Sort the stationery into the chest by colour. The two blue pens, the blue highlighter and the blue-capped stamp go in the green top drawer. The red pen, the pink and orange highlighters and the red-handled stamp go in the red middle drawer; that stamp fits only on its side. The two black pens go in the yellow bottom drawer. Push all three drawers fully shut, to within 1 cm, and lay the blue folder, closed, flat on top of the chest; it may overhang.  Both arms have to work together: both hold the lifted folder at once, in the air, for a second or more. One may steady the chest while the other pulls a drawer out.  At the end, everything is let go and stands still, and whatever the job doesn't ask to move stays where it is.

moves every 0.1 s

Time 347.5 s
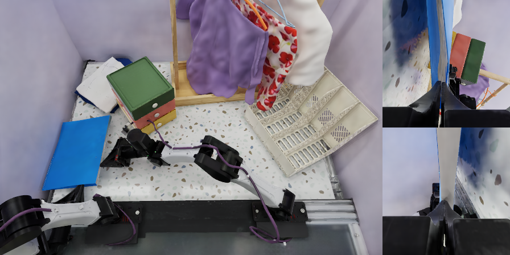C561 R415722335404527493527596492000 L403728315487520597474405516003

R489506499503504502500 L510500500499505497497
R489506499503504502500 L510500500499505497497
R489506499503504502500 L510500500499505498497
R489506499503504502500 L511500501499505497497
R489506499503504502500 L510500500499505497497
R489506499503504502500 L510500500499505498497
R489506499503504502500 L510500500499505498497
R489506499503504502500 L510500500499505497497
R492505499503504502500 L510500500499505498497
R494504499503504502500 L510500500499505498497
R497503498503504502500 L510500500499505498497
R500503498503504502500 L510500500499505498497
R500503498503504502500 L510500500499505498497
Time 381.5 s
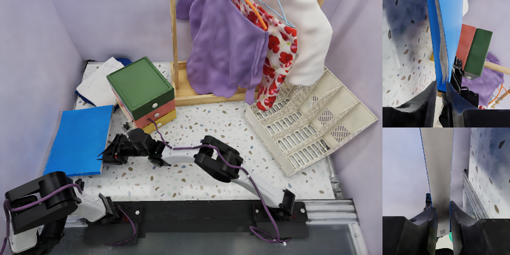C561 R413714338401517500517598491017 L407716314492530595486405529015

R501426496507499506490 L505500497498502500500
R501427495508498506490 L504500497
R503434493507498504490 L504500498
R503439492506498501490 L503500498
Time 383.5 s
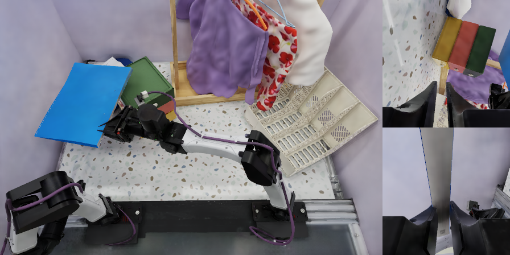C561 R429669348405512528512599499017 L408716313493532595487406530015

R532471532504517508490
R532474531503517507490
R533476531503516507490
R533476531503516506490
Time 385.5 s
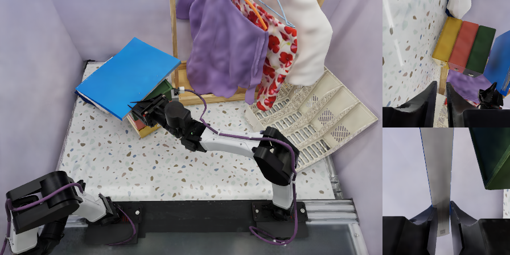C561 R451670371422506562505600497017 L408716313493532595487406530015

R513495506502505502490
R512494506502504502490
R512493505502504502490
R512493505502504502490
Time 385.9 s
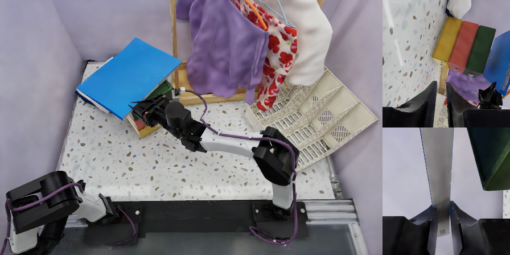C561 R452671372422506563504600496017 L408716313493532595487406530015

R511493505502504502490
R510493505502503502490
R508491503502502502490
R505492501
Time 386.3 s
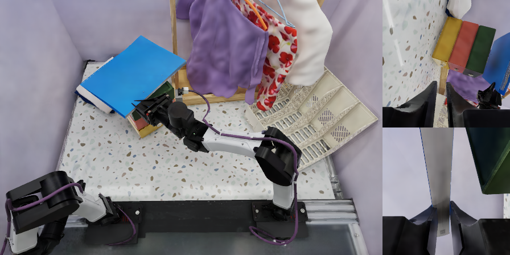C561 R454670373424504565503600497017 L408716313493532595487406530015

R501495499
R499500498
R498505499
R498506499
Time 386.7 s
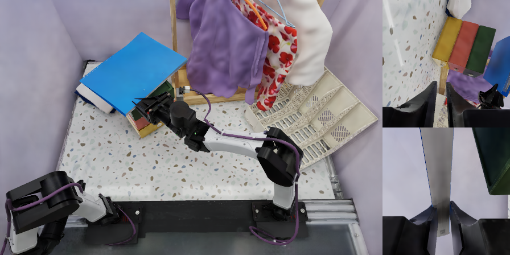C561 R455667373425501566501600499017 L408716313493532595487406530015

R498506499
R498506499
R498506499
R498506499
R498506499
R498506499
R498513499
R498520499
R498526500
R498527500
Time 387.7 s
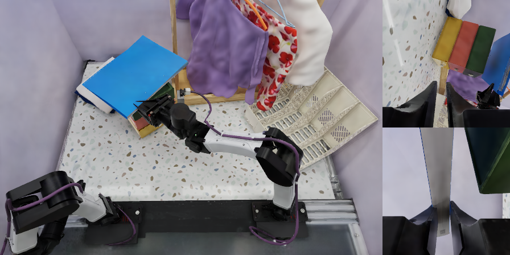C561 R456672373425504566503600498017 L408716313493532595487406530015

R497520501
R496518501
R496515501
R496514501
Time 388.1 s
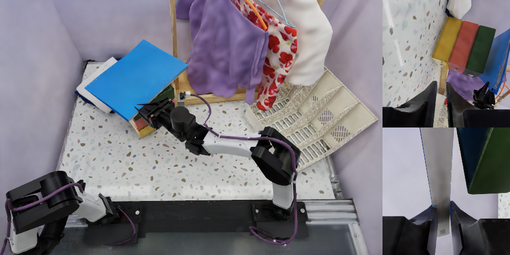C561 R456676373425504566503600498017 L408716313493532595487406530015

R497515501
R497516501
R497516501
R497516501
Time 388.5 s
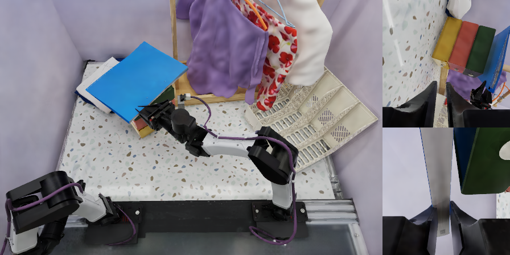C561 R456678373425504566503600498017 L408716313493531595487406530015

R497513501
R497511501
R497508501
R497506501
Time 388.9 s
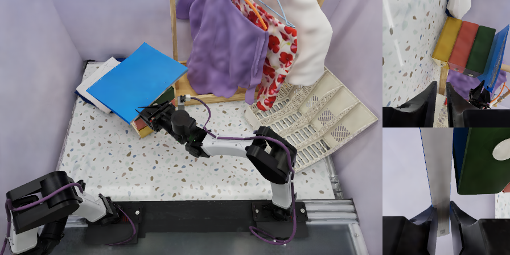C561 R456680373425503566503600498017 L408716313493531595487406530015

R497507501
R497508501
R497508500
R498505500
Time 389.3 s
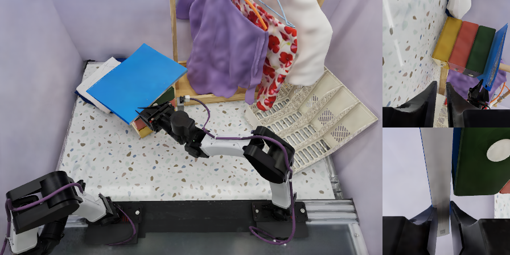C561 R455682373425503566503600498017 L408716313493531595487406530015

R499501499500500500540
R500498500500500501540
R500499500500500501540
R500507500498500498520
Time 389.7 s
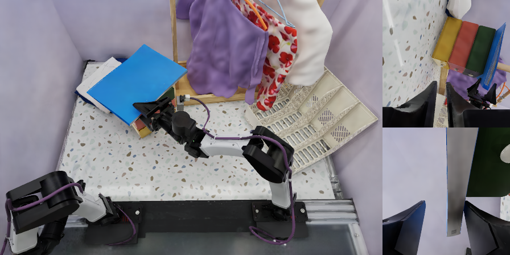C561 R455678374425498566498600501057 L408716313493531595487406530015

R500512499497500496516
R500513500497500495510
R500513500497500495500
R500512501497500496500
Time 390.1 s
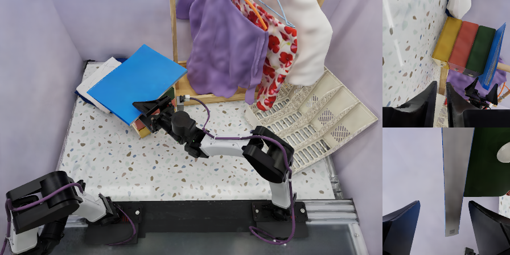C561 R455680374425500566500600500073 L408716313493531595487406530015

R500509500498500497500
R500505500
R500503500
hold
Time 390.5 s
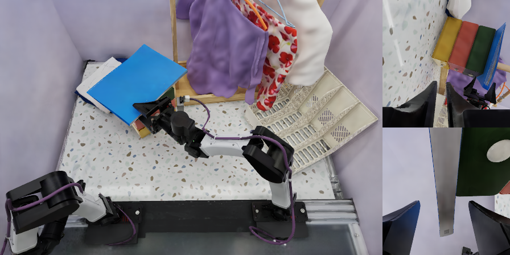C561 R455681374425502566502600499073 L408716313493531595487406530015

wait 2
R503497497
R505495494
R509494491
R512489489
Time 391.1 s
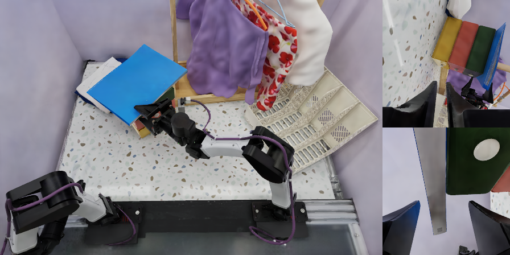C561 R456684373425505566504600498073 L408716313493531595487406530015

R514483487
R513480485501500503500
R513481484501500503500
R512483483501500503500
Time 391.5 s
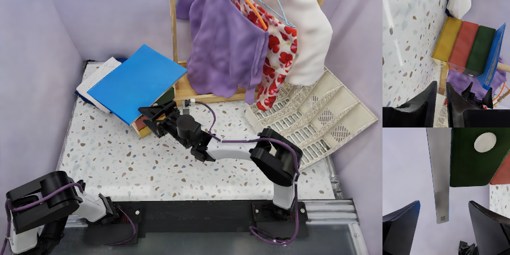C561 R460683369424505565505600498073 L408716313493531595487406530015

R513486482501500503500
R514486483501501503500
R516484482501501503500
R516482483502501504500
